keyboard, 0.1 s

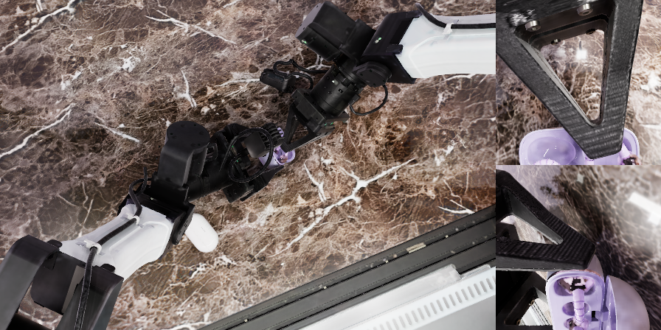R 62 714 170, -58 58 -58, 53 80 27, 2. L 28 733 161, 76 51 40, 46 2 -89, 65. Camera 753, 0 98 19, 100 0 0

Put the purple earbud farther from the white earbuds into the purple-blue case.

R> a2 f1 x2 L> x5
